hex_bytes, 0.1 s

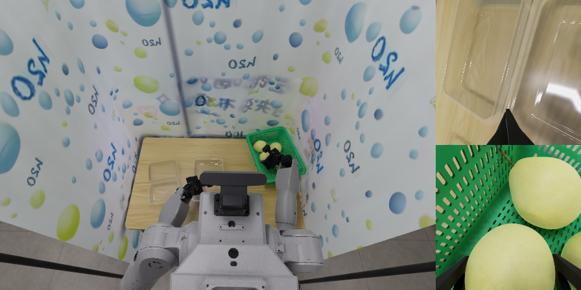R 291 1291 708, -39 74 55, 69 -16 70, 77. L -111 1261 538, 26 75 61, 26 55 -79, 0. Camera 1343, 0 85 53, 100 1 0

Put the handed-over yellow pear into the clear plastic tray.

80080080080080080034F8107F07E0800800800FFF
